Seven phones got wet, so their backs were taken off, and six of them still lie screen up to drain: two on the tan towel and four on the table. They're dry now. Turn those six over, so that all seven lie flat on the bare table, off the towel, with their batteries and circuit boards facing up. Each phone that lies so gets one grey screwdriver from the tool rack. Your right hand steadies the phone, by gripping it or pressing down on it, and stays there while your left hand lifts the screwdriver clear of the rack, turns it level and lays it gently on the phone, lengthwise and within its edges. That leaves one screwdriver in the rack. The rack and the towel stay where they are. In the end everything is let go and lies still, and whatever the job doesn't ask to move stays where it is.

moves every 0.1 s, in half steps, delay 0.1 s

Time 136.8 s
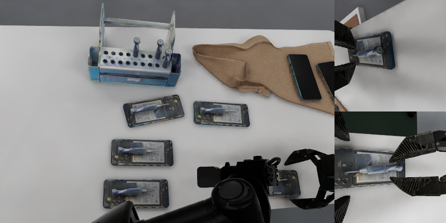C565 R611723296445584500498499600094e677617233 L599709297559579517496481598034e494661243

R519458512502514500500 L497498506506502499540
R516468518502528500500 L495500507506502499540
R518476532500536502500 L495500509508502499530
R522480550502538502500 L495500511510502497520
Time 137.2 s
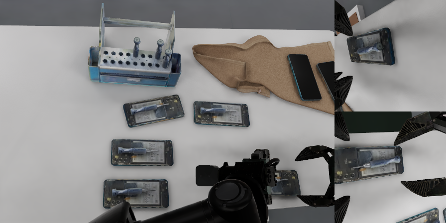C565 R615716300445583510515499599094e680610232 L598708299560577521497477597085e492661243

R523484564504534502500 L495502509510504497508
R521486566502530502500 L493502509508502499500e480496504
R519490562502526502500 L493500509508502499500e485496506
R515488567504524502500 L495496509508504499500
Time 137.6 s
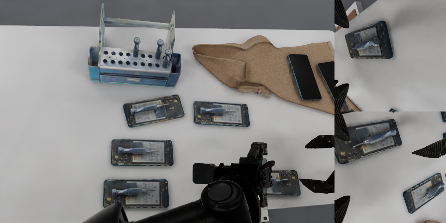C565 R620713312448583523537498593094e679610233 L598709301562575524498471596094e489661243

R520490570504526502500 L495498509508502499500
R521488578504528504500 L495496509510502499500
R514492551502516502500 L496498504506502499500
R514492551502516502500 L494498503506502499500
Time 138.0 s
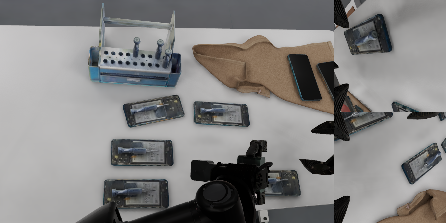C565 R623712324452582532551497586094e677615235 L597708303562573527499466594094e486661243

R521494564502522502500 L495494507510502499500
R523492576504526504500 L493496507510502499500
R514490555504518502500 L496498502506504499500
R516492553504516502500 L494496503508504499500
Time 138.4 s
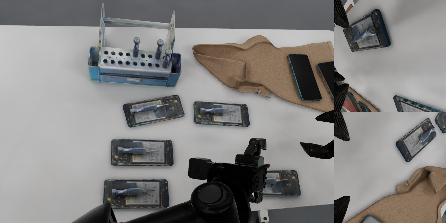C565 R627712336456581539563497578094e674621237 L596707304564571530500460592094e484660242

R523492566504522502500e478538517 L493492507510504499500
R528492575502526504500e472542523 L493490509512504499500
R516490557504518504500 L495492507508502499500
R520490556504518502500 L494492505510502497500
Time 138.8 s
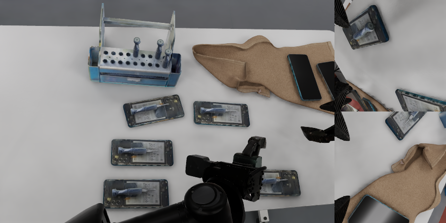C565 R631711348460579546573497568094e670627241 L594705305565568533502455589094e481660242

R527494563502524502500 L493488509514504496500
R530492573504528502500 L489490507514504498500e474492505
R530492573504530504500 L491486507516506498500e472492503
R528494567504530504500 L492484505518506498500
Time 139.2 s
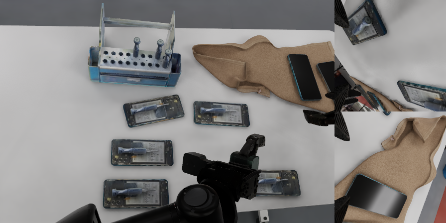C565 R637711360469578554585497553094e665631247 L593703307568563538503446584094e477659241

R525494558504526504500 L492488505516504498500
R519496546502524504500 L496490500514506498500
R518500536502524504500 L496490500514506498500
R513498531502520504500 L494492501514504498500
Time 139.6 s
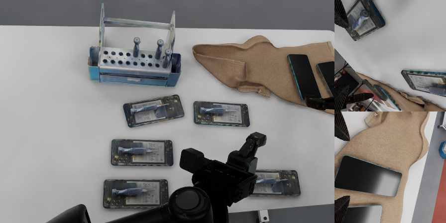C565 R641711370478576561593498537094e660635252 L592700309570557543505436577094e473658241

R511500525502516504500 L496494502512504497500
R508498519502512502500 L498498500506502499500
R506502513502512502500 L496502500506502499500
R506502513502514502500 L498500498510504499500
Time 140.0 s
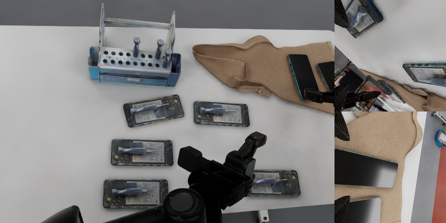C565 R643711374482575563596499528094e657637254 L592698309572553545505431572094e470658240

R505506511502516502500 L494502499512504499500
R505510509500516502500 L496502498510504499500
R503512510500516504500 L496502498510504501500
R503506508500512504500 L498502498508502501500
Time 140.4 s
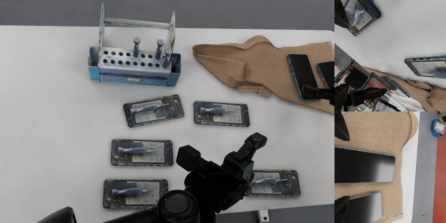C565 R644713376489575566598500517094e654640254 L591698309574548547507426566094e468657240

R502500504
R504498502
hold
hold
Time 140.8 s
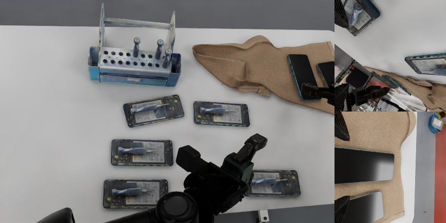C565 R644713377489574566599501515094e652641255 L591698309574548547507425565094e468657240

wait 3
R498512500
R494522501500502502500
R492526499
R494522499
R498516498
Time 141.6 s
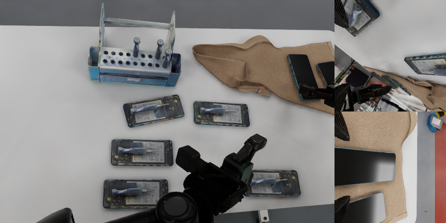C565 R643716377489574566599502514094e651642255 L591698309574548547507425565094e468657240

R498514498500500500500
R498514500
R498516498
R498518496
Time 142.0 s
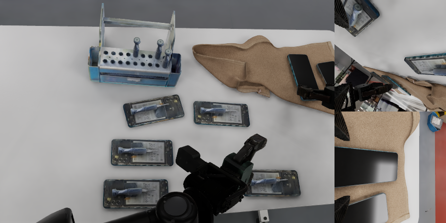C565 R643719377489574567599502513094e650642255 L591698309574548547507425565094e468657240

R498512498
R498508498500500500461
R498504498500500500461
R500502498500500500465
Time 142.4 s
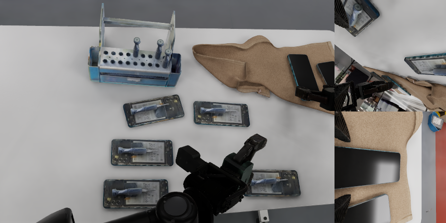C565 R642720377489574567599503513077e649643255 L591698309574548547507425565094e468657240

R500502498500500500479
R500502498500500500482
R500502498500500500482
R500490498500500500482
R500478498
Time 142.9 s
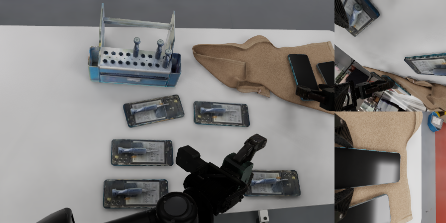C565 R642720376489574567599502513074e650643255 L591698309574548547507425565094e468657240

R498458498
R496440498
R496456502
R498480504
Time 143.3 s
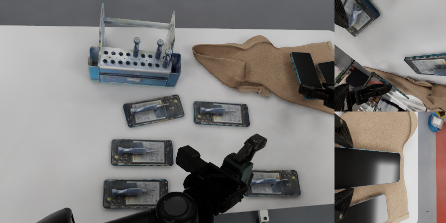C565 R641712376489574566599503513074e652642253 L591698309574548547507425565094e468657240

R502496500
R502494502
R502494504
R500494504
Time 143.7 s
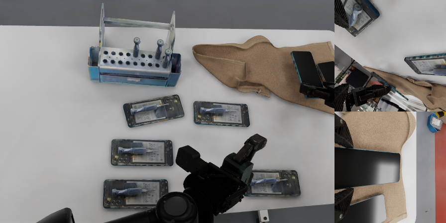C565 R641713375489574566599503513074e653642253 L591698309574548547507425565094e468657240

R500494504
R500494502
R500496502
hold
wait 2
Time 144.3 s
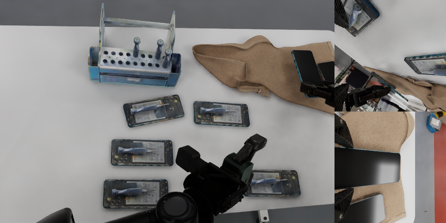C565 R641712375489574567599503513074e653642252 L591698309574548547507425565094e467657239

R498492498503498508490 L500500500508502497500
R496486498508496517490 L500498502516504496500
R493480489511496527490 L498502500522506496500
R485478477514494533490 L500498500530508495500
R476476464514494535490 L496500502532510494500
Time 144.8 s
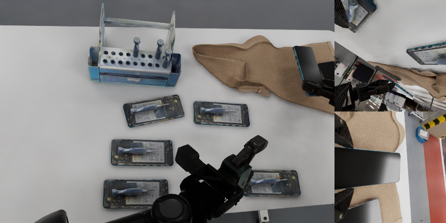C565 R638707374473564572596519518074e656642247 L591696310578536552506414551094e465656239

R467478457514494535490 L496498502532510494500
R458480450514494535490 L491492511532508496500
R454482447512494533490 L493490509530508497500
R466490462506496521490 L495494509520506498500e500500498
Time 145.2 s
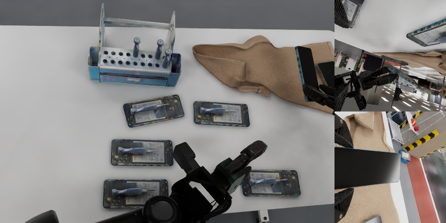C565 R630701366456548576588540525074e658645236 L591694311583520553505404529094e464655239

R464490462506496519490 L495494509518506498500e500502498
R455480455511496525490 L493486513522504496500
R454490451509496525490 L491488513522504496500
R452492449507496523490 L492486515522506496500
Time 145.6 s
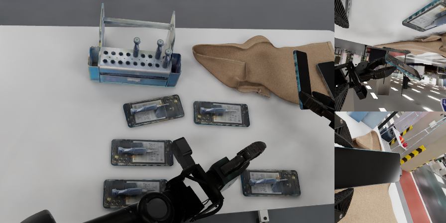C565 R622699358448536577580551531074e657648226 L589692312585510552503401515094e463655240

R450484449509496525490 L492486515522506498500
R448484445509494527490 L492484517522506498500
R468494465504496516490 L495490511512504499500
R468492467504498514490 L495490513512504499500
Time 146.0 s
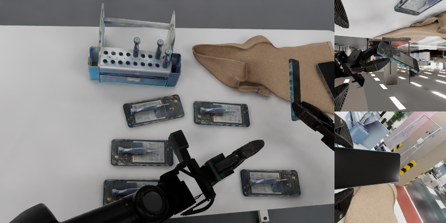C565 R613696349441523577570561536074e654651218 L588690315587502549501400502094e463654242

R457480456508496521490 L493482513520506496500
R445486444507496525490 L490482519522506496500
R466494462504498516490 L494490515514504498500
R466488462504498518490 L496488515514504498500
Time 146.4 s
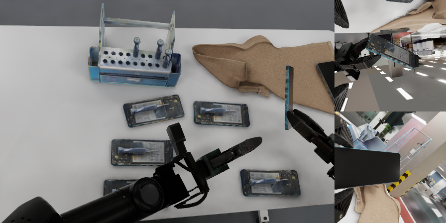C565 R605693341437511577561568540074e650653211 L586687317589494545499401489094e464653245

R457482455506496521490e466516464 L494480515520506496500
R445486444507494525490e459518458 L490478521524506497500
R468490465506498515490 L494488515514504498500
R468488467506498517490 L494486515514504498500
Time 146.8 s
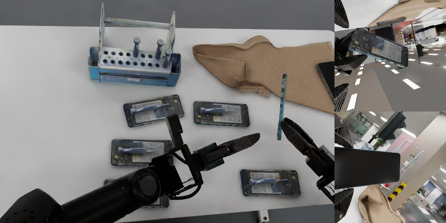C565 R598689333435499576550574545074e644656204 L584683320590486541496403476094e465651248

R457480456507496523490 L492482515522506496500
R450486451505496526490 L490480521524506497500
R470492469504498516490 L496490515512504499500
R477492476504498514490 L497490512512504499500
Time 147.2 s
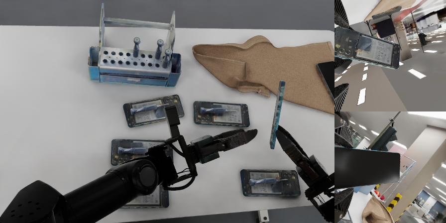C565 R591686326434486574539578550074e639658200 L583680322592479535493407464094e467650251

R477490474506498517490 L499488510516506498500
R475494473504498518490 L498488514516504498500e517502510
R479498478502498514490 L497490512512504499500e517504506
R486496483501498512490 L497490510508502497500
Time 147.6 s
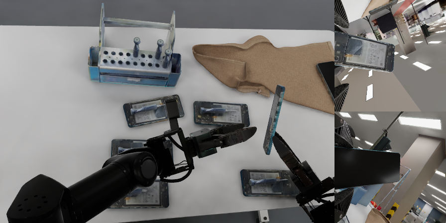C565 R587683321435476572530579554074e636659199 L582679324593475528490411455094e470650253

R489498487501500510490 L499492508506500497500
R489498489503500512490 L503494506512502497500
R489498487504498518490e497504508 L503492506516504496500
R487498489504498520490e498504514 L505492509518506498500
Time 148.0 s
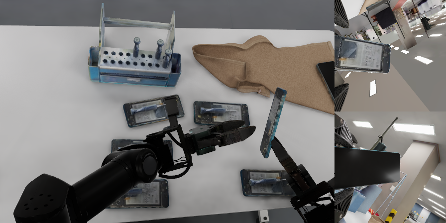C565 R586682319438468571522580556074e633660198 L582678324592471524487415449094e473650254

R485498488504496518490 L505492508518506498500
R489498491503498512490 L503494508512502499500
R494500497 L500498504
hold
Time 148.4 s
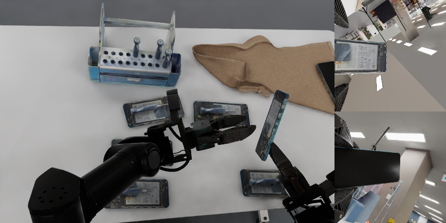C565 R584682318440462570516580558074e633660200 L583677325593468520485420443094e477650257

hold
hold
hold
hold
hold
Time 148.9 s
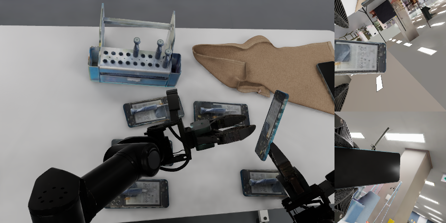C565 R584682318440461570515580558074e632661200 L583677325593468520485420442094e477650257

hold
L516494502
L527490503502500502500
L527488503
L518490502502498502500
L514494500
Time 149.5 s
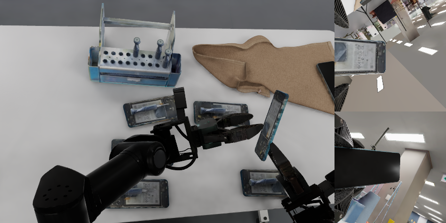C565 R584682318440461570515580558074e632661200 L587675326593469520486420441094e478650258

L514496498
L514500498
L514500498502500502500
L514502498
